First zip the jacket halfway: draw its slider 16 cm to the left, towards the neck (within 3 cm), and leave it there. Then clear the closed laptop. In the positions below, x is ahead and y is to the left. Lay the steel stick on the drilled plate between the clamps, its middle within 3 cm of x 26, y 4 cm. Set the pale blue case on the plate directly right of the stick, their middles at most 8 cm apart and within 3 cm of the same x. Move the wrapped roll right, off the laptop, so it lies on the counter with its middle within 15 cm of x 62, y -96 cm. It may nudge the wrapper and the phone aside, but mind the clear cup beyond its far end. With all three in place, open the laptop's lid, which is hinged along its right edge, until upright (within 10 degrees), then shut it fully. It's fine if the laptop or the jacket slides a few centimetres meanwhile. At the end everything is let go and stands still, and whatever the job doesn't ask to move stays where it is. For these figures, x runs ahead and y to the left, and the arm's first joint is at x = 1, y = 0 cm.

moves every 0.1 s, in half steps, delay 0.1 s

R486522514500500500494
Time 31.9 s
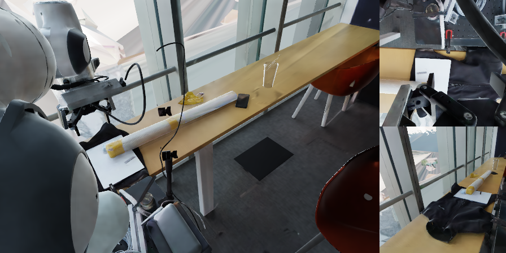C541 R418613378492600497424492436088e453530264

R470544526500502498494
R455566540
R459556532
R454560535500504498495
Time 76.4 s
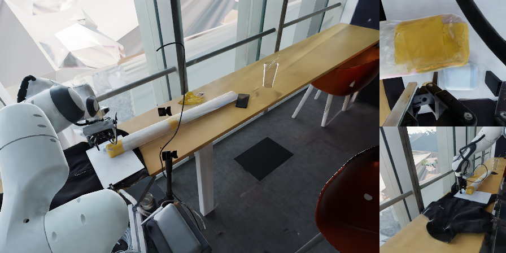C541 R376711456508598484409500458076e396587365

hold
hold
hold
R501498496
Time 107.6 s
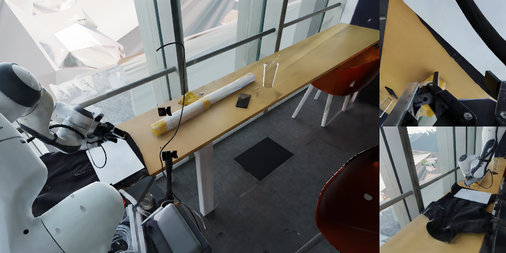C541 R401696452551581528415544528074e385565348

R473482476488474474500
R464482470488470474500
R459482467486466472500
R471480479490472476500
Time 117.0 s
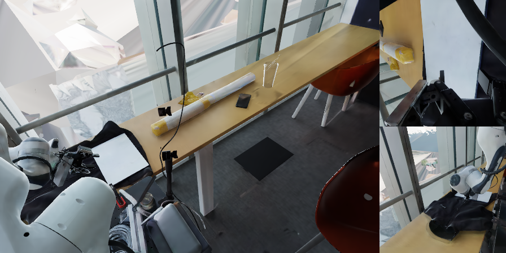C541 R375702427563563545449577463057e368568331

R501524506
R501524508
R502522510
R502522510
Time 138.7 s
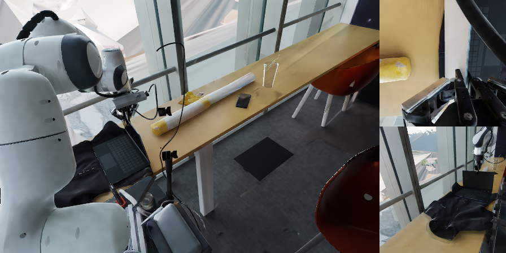C541 R414670455494600496417493444008e424547352

R486500484
R492500487
R496500487
R500500490
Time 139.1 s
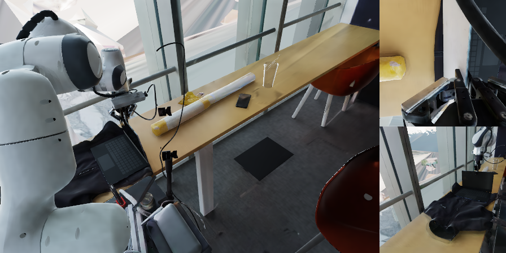C541 R412670454492600495418490443008e424547352

R502502490
R502502490
R503502492
R503502492
R503502492
R503502492
R505502495
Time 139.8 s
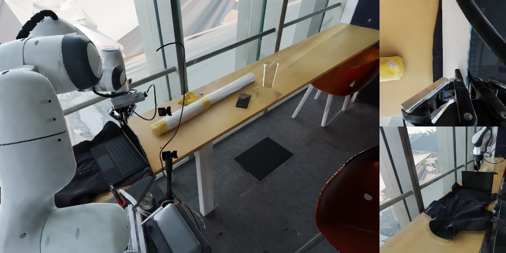C541 R411670453491599494419490443009e424547352

R505502497
R506502499
R506502499
R506502499
R506502501
R506502501
R506502501
R506502501
R506502501
R493504493505500493516
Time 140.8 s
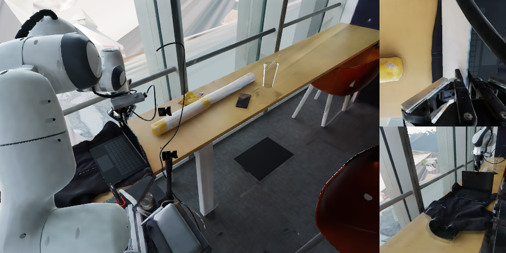C541 R411670453491599494418489443009e424547351

R480506483508502487516
R466508472508502489531
R456498483510502489522
R442490483509502493529
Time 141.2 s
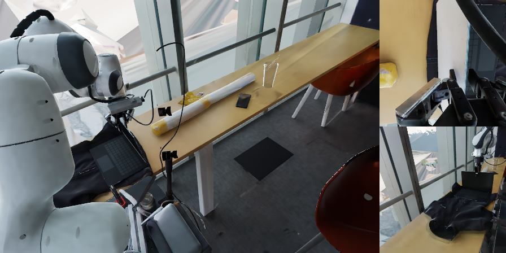C541 R408673447493599492419490443031e423546350

R434490482509502495520
R439490487510504498512
R435496486510504498500
R431500485510504500500
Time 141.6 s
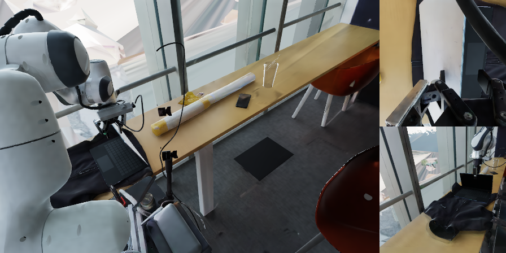C541 R399676440493599491419490442055e420544347

R426510484508504501500
R422518484508504503500
R423528488508506503500
R426536495509506505500
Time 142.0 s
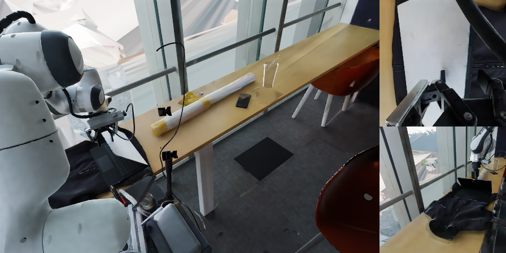C541 R390680431493599489420488442055e417543346

R429548501509506505500
R432558508509506505500
R439568517509506505500
R442574521509506505500
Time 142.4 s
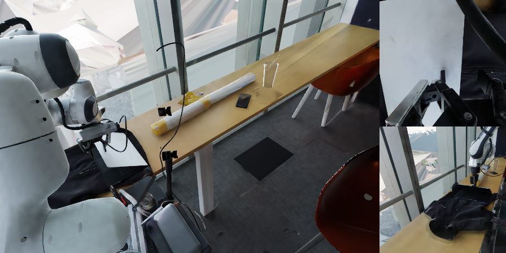C541 R381689424490599488420485442055e414545347

R451576529510506504500
R458570536510506504500
R467552545510506504500
R470542552510506504500
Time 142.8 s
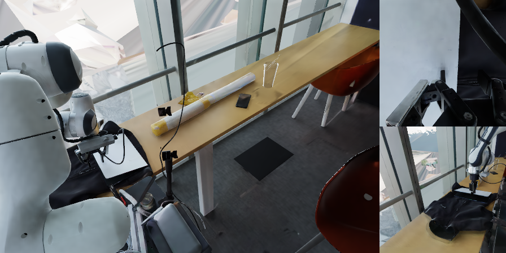C541 R377700419489598486420483443055e412550352

R472532560512506504500
R474522563512504504500
R476518565512504504500
R478514565512504504500
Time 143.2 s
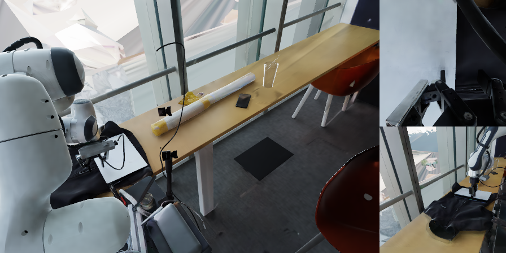C541 R376706417488598485419481444055e411554354

R478512565514504504500
R480512566514502504500
R480512566514502504500
R480512566512502504500
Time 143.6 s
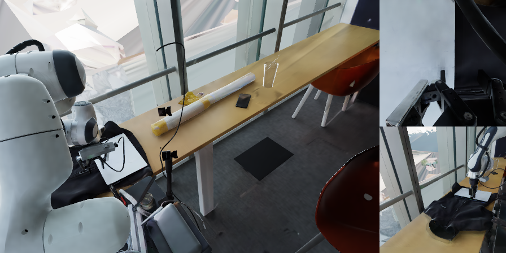C541 R375708417488598485419481444055e410555356

R482510566512502504500
R482510566514502504500
R482508566514502504500
R482506566514502504500
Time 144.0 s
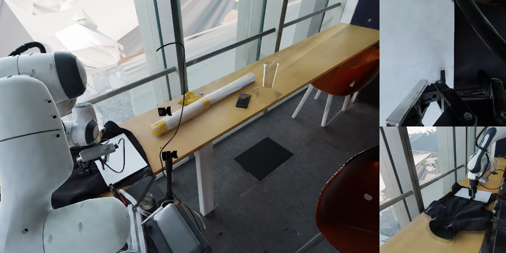C541 R375710417488598485419481445055e410557356

R484506564512502504500
R484506564512502504500
R484506564512502504500
R484508564512502504500
R484508564512502504500
R484508564512500504500
R484508564512500504500
R484508564512500504500
R487506561512500504500
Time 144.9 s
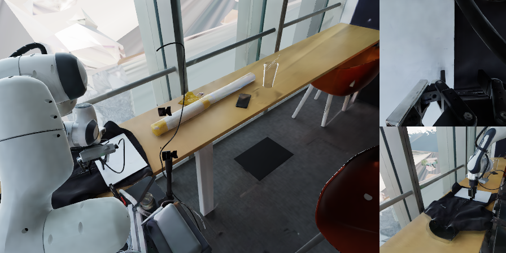C541 R374711419487598485419481445055e410558357

R488506549510500504500
R493506535508500501500
R494506525506500501500
R494506523
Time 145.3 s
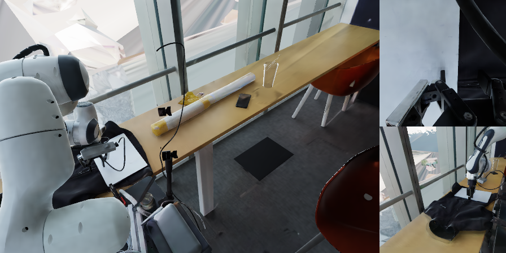C541 R373711423486598488419481444055e410559358

R495506521
R495506521
R495506521
R495506521
R495506521
R495506519
R495506519
R495506519
R495504519
R495504519
R495466519506500501511
R495426519506500501511
R497386520504500501520
